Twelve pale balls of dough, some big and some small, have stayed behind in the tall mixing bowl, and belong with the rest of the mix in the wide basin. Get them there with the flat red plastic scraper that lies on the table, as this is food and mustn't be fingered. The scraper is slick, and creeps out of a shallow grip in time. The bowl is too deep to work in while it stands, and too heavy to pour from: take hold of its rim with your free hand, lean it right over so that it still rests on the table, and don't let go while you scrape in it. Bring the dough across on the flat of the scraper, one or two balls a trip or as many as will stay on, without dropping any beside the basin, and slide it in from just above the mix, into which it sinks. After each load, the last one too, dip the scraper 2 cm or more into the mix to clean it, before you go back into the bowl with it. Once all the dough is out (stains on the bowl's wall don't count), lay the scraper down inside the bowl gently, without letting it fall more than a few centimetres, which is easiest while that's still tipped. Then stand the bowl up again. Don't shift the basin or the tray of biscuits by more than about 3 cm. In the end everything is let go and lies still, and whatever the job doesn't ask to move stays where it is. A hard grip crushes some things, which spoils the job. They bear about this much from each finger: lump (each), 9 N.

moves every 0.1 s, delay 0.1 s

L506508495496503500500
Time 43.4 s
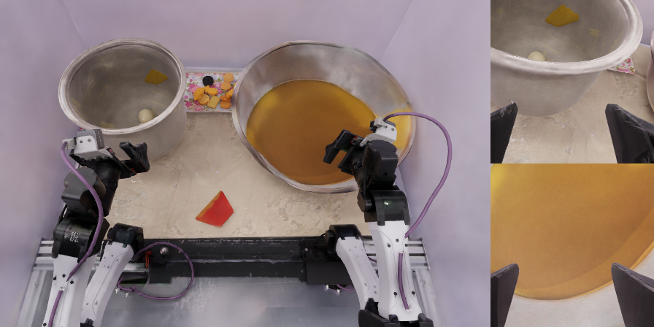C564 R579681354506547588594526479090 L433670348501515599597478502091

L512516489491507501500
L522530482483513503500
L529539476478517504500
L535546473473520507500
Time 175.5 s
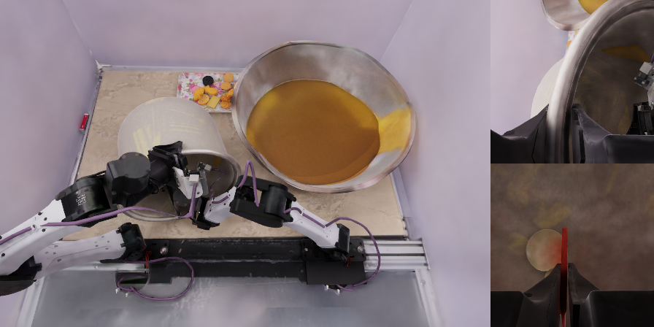C564 R439710358456495589492600502005 L471664343560536572511585448019

R498495500
R499496500
R499496500
R500497501
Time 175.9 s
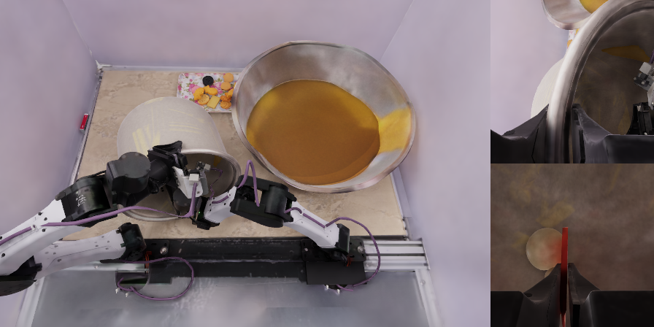C564 R438710358455495589491600501005 L471664343559536572511585449019

R500497501
R500498501
hold
hold
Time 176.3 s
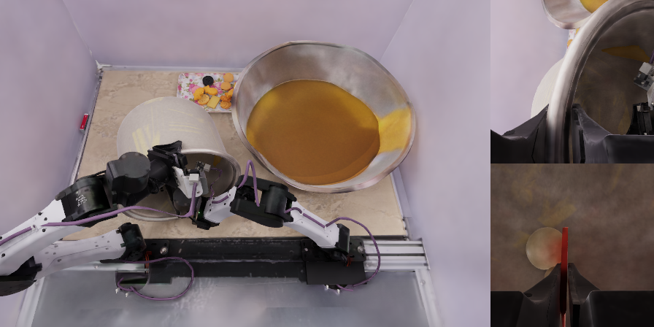C564 R438709358454494589490599502005 L471664343559536572511585449019

hold
R501500501501501499495
R502501501
R505502502502501497495
R507504503503501496495
R510505504503502495495
R514507504503502494495
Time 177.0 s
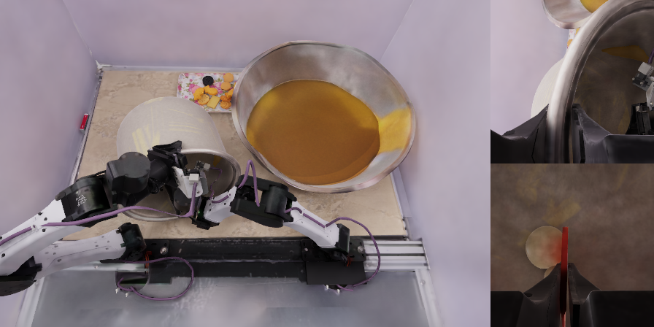C564 R438707357453491588488599503005 L471664343559536572511585449019

R519510504503503492495
R524514503503504490495
R527519503502505488495
R530524502501507485495
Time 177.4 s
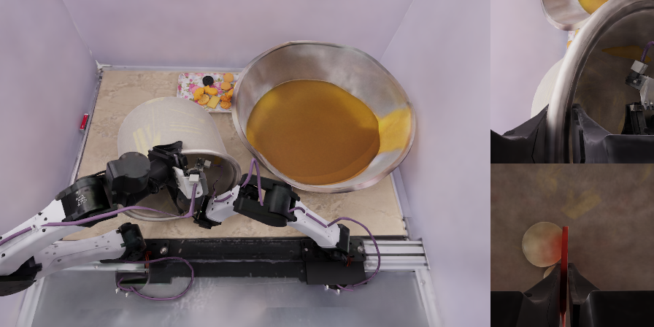C564 R439701355450486585485599507005 L471664343561536571510585448019

R530527501498508487495
R530530500496509489495 L498500501
R526535501494510491495 L497500502
R524541503493510492495 L497500502
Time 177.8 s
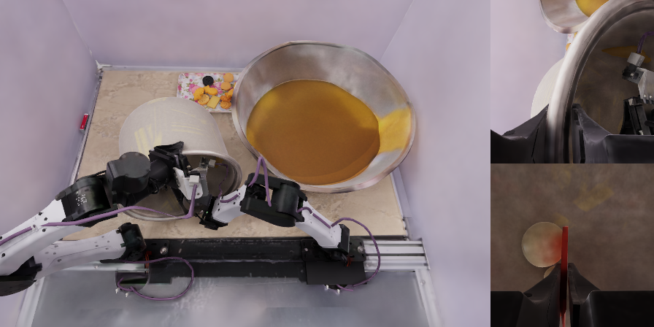C564 R442697353447486584485599508005 L472664343561536570510585448019

R522543508493511491495 L497500501
R523542511494512490495 L497500501
R522541513495512490495 L498500501
R522541514495512489495 L498500502
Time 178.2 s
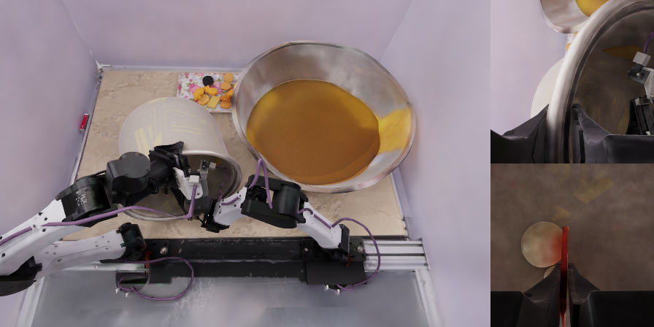C564 R442698350446486583483598506005 L472664343561536570510585448019

R522541514495512489495 L498500501
R522541514495512488495
R520537514496512489495 L498500501
R516528513497511491495
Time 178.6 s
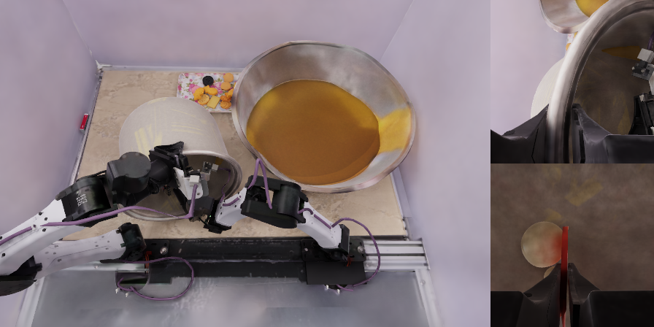C564 R445702351447489584486599504005 L472664343561536570510585448019

R511519511498509494495
R508515509499507495495
R506513506499505496495
R503511504499503497495
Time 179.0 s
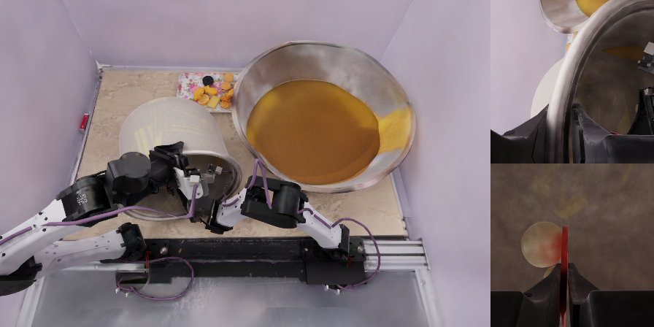C564 R448705353454493588490599503005 L472664343561536570510585448019

R501510502
R500508500
R499506499
R499504499
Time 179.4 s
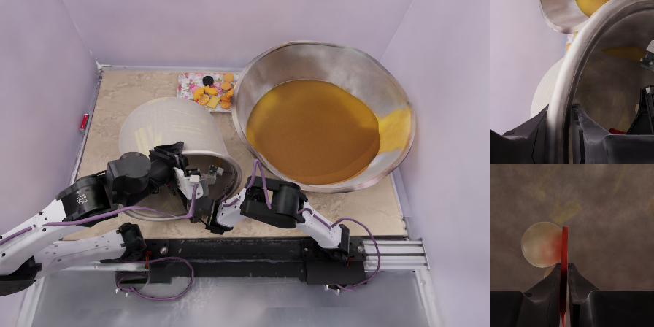C564 R448707353455494589492600502005 L472664343561536570510585448019

hold
hold
hold
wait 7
R501497496
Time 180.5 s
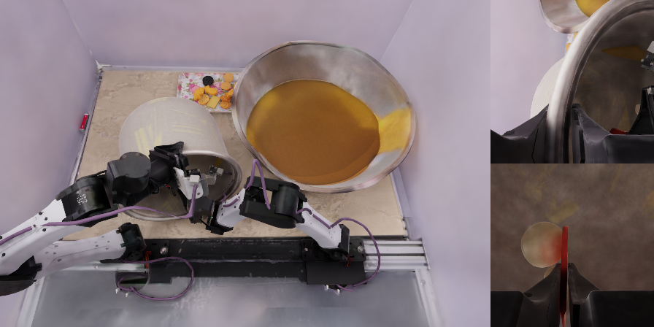C564 R448707353455495589493600502005 L472664343561536570510585448019

R502495492
R506490486501501501495
R508483480501502502495
R512474472502503504495
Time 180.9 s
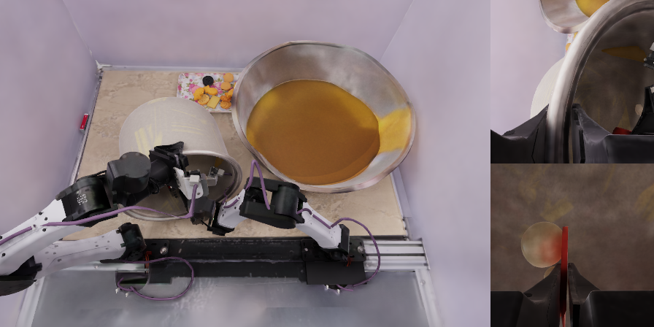C564 R449711351454497589497600502005 L472664343561536570510585448019

R516464468502504507495
R524451465501505509495
R530444464500505511495
R540441464499503509495
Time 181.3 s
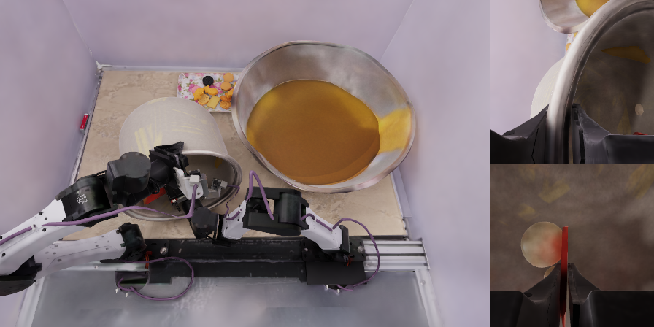C564 R454707339453497588498600503005 L472664343561536570510585448019

R547443464497501507495
R552449470497497503495
R553456475498495501495
R549465481499492499495
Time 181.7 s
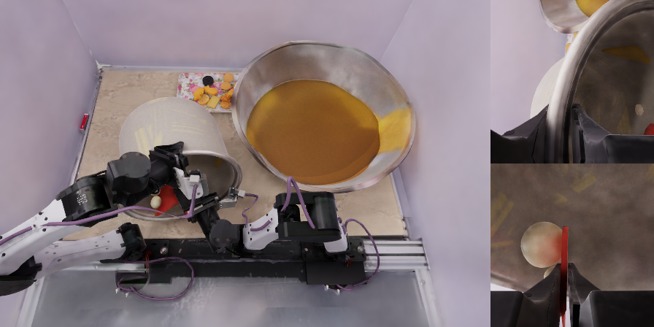C564 R468692327450496586495600502005 L472664343561536570510585448019

R545475484499491498495
R538481485500488497495
R534483485500487497495
R530484486500486497495
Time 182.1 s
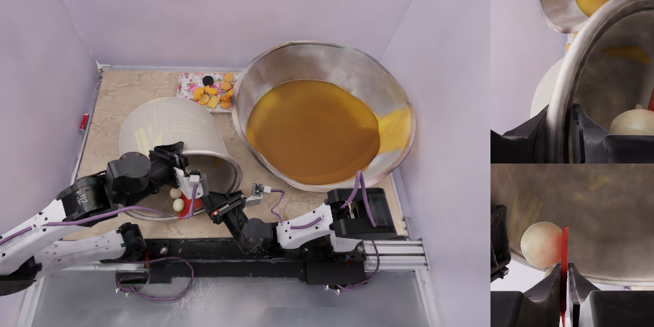C564 R482685325444497583496600501005 L472664343561536570510585448019

R527485487499486497495
R525487488499487497495
R523490491499488496495
R521494494499489495495
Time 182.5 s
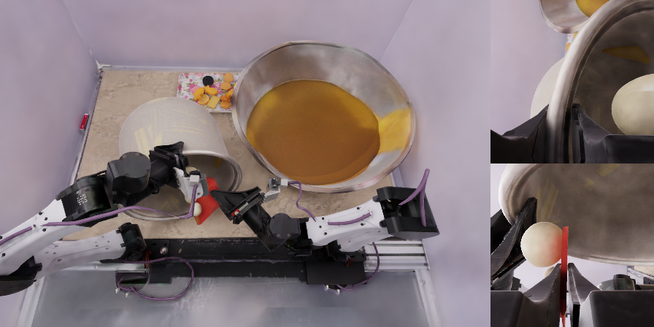C564 R492677320432496573495600501005 L472664343561536570510585448019

R520497497499490495495
R519498500498491496495
R518499500498491496495
R518498501497492496495
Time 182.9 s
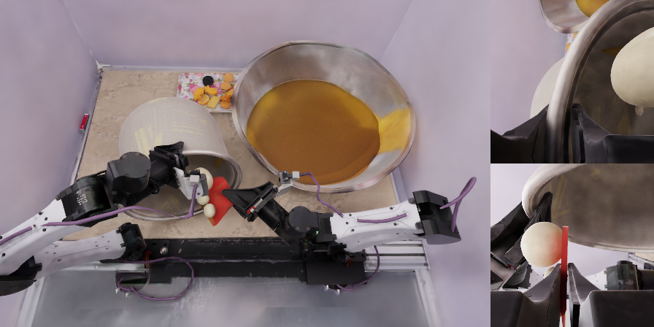C564 R499673320426496567496600501005 L472664343561536570510585448019

R518496502497492497495
R518495503497493497495
R518492505497493498495
R519487508497494499495
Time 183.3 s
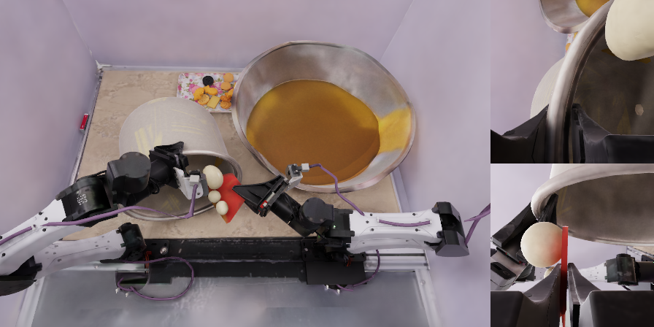C564 R505672322422499563498600499005 L472664343561536570510585448019

R521480510497494500495
R522473514498496502495
R523468515499496504495
R521470516500497506495
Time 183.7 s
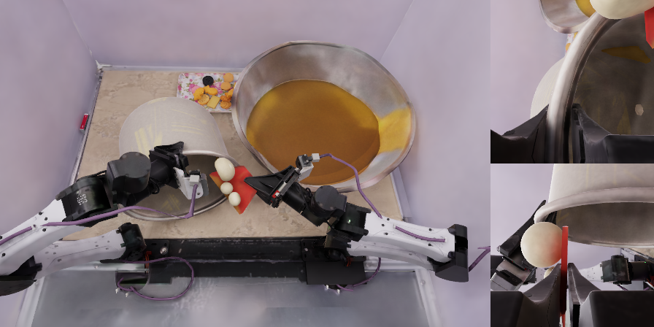C564 R512669328422501563499600498005 L472664343561536570510585448019

R519473517501498506495
R516477518502498507495
R516474520503498508495
R516473524505499509495
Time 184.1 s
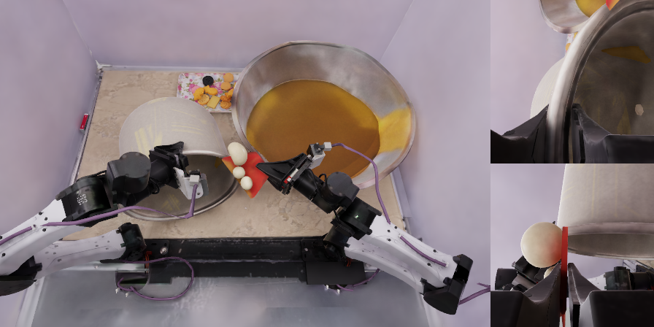C564 R520668338425501566498600497005 L472664343561536570510585448019

R514473527506500509495
R514474531509500509495
R515476535511500508495
R517479539512500507495
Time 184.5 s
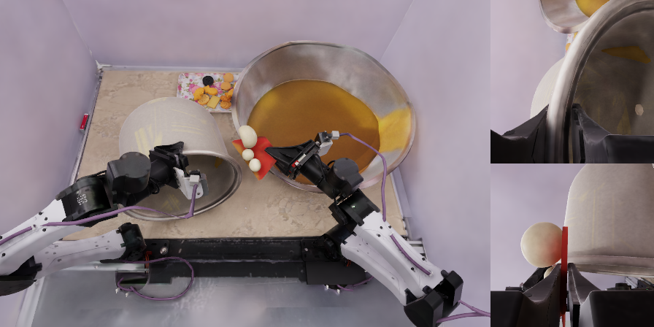C564 R525667348428499570496600497005 L472664343561536570510585448019

R518482540512499506495
R518486538511498505495
R519486536511497504495
R519487534511497504495
